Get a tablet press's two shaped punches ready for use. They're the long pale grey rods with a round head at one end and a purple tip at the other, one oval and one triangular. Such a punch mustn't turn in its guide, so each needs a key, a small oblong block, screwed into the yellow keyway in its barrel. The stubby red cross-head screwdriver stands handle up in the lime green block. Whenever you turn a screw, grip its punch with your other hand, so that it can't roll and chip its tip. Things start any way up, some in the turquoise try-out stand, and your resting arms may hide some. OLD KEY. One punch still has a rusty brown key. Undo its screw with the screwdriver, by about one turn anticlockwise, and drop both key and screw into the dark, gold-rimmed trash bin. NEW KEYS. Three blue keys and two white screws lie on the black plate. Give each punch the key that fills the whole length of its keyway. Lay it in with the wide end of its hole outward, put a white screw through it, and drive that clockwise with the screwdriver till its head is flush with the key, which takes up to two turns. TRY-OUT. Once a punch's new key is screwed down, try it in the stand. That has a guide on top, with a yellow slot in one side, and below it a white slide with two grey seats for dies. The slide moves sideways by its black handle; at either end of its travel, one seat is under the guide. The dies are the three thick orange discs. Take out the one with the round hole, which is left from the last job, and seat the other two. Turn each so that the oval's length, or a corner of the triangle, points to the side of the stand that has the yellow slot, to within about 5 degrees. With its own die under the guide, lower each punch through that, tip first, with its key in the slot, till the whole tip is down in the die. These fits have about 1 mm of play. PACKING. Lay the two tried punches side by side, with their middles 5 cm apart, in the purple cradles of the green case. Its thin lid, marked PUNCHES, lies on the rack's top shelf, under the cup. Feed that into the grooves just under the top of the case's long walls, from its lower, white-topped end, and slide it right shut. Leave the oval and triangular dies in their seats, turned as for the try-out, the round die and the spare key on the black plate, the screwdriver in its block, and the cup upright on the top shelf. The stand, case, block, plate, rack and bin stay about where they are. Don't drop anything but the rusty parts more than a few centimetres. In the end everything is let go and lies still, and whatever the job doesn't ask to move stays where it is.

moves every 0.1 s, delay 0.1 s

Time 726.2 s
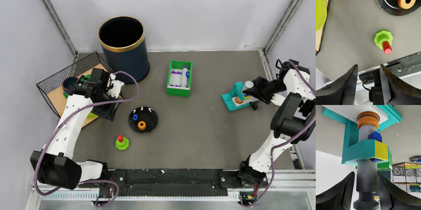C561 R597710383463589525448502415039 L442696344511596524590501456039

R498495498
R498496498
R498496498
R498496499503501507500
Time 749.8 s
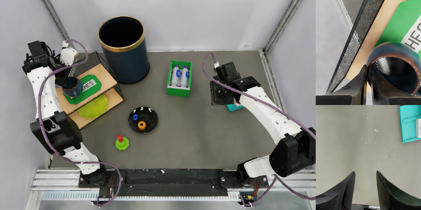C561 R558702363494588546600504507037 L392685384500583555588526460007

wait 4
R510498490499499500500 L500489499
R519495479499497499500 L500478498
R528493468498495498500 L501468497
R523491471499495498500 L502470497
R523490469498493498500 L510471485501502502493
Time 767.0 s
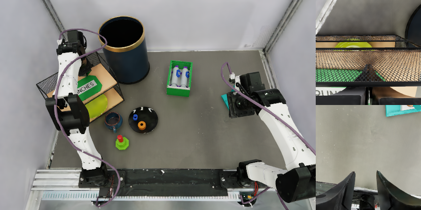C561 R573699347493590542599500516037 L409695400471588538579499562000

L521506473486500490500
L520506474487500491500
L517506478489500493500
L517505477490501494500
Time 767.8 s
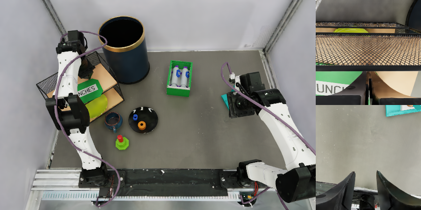C561 R573699347493590542599500516037 L412696396475591534578498563000

L518505475491502496500
L518505475491502496500
L518505475491502497500
L516505478491502497500
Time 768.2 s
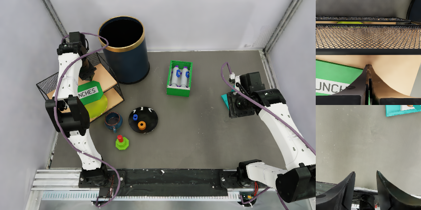C561 R573699347493590542599500516037 L414696393476591533578497563000

L513505481491502497500
L511505482492502497500
L511505483492502497500
L511505483492502497500
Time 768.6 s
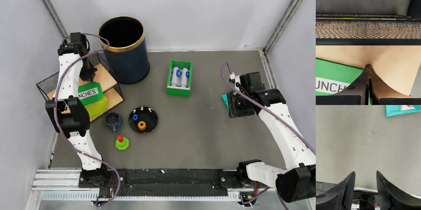C561 R573699347493590542599500516037 L415696393476591533578497563000

L511505483492502497500
L511505483492502497500
L511505483492502497500
L510505484492502497500
L509505485492502498500
L507505486493501498500
L506505487494501498500
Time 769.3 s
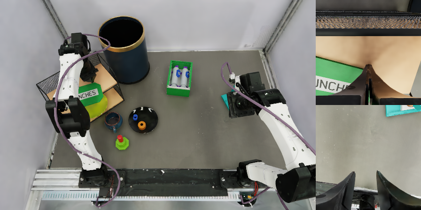C561 R573699347493590542599500516037 L416696391478592531578498562000

L504505490494501499500
L502505492495500499500
L501505494496500499500
L501504495496500499500
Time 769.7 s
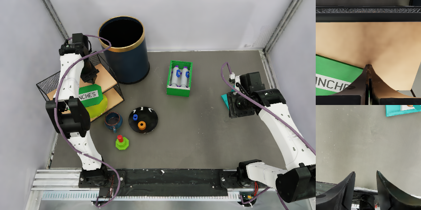C561 R573699347493590542599500516037 L417696390478593530579498562000

L500504495497500500500
L500504495497500500500
L500504496
L500504496
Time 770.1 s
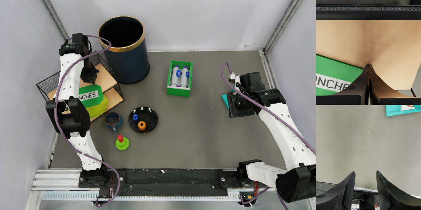C561 R573698347493590542599500516037 L418696389479593529578498562000

L500504496
L500504496
L500504496
L499504496
L500504496497501500500
L500504496
L500504496
L499502501499500500500
L499499505501500500500
L498497509503500501500
L498495513505500501500
L498490518508500501500
L497485523511500501500
L497476527515500502500
L496468532519500502500
L495453530519500503500
L494437529519500504500
L495436516519506510514
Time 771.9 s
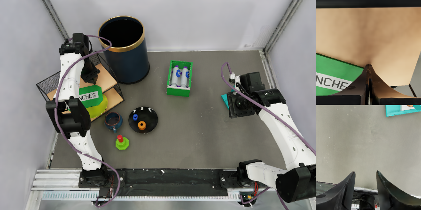C561 R573698347493590542599500516037 L419692390482594530579496561000

L498445499518511516506
L500463481514516521505
L498464477516519525500
L494459485521519527500
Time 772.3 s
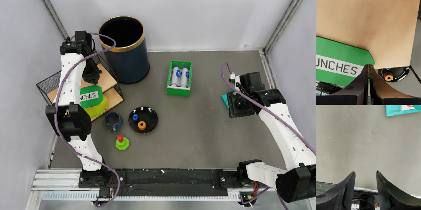C561 R573698347493590542599500516037 L425689379480593529588504548002

L491458494525519527500
L492459499525519527500
L492460502525518527500
L493459503525518527505
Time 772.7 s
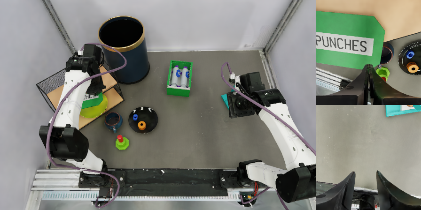C561 R573698347493590542599500516037 L427687367472588538595519525002

L494458503525517526505
L495456504525516526505
L496455504525515525500
L496455505525515525500
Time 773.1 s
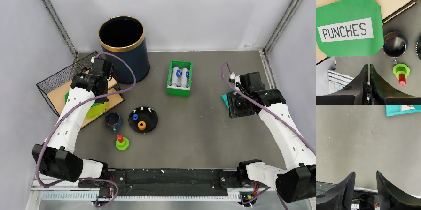C561 R573698347493590542599500516037 L430685358466580549593537503005

L496456505525513524500
L494457511524507518500
L495457513524505516500
L496458515524504514500
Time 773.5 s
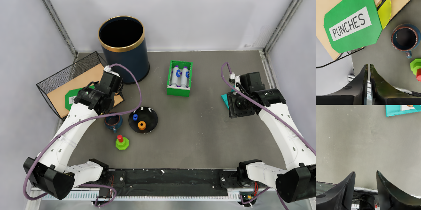C561 R573698347493590542599500516037 L431683353462571559584554489005

L498461512523504513500
L498461513523502509500
L497460514523500507505
L497461514523500507505
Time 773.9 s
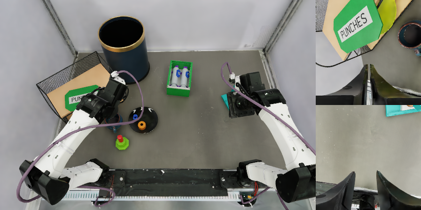C561 R573698347493590542599500516037 L432681350460565565575564482006

L499463513522501507500
L500463512522501507500
L500463512523500505500
L499464514522498502500
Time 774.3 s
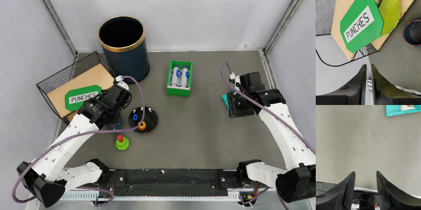C561 R573698347493590542599500516037 L432680349459560569566571477010

L498465516521496500500
L497466517521495497500
L498467517520495496500
L499468517520495496500
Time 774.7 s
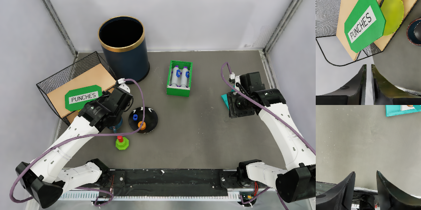C561 R573698347493590542599500516037 L432680348459558570563574477010

L499468517520494495500
L500469516519495495500
L501473515517495495500
L502478513514497495500
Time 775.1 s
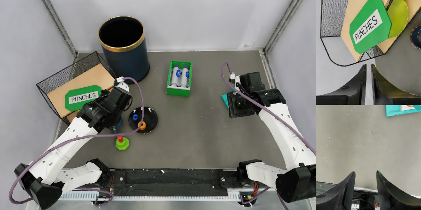C561 R573698347493590542599500516037 L431676350457551574564575485010

L503484511511498495500
L504492508506499496500
L504496505503500497500
L503500503
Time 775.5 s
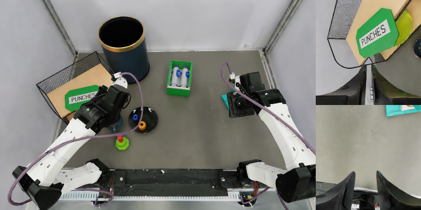C561 R573698347493590542599500516037 L432671352458546578567574493010

L502503501
L501504500
L500504500
L500504500
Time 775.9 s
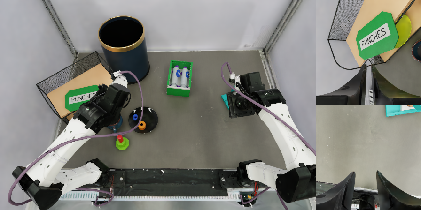C561 R573698347493590542599500516037 L432671353458545578567574494010

L500504499
L501503499
L501503499
L501503499
L501503499
L504501495500504507500
L506499490502507515500
L506499487503509522505
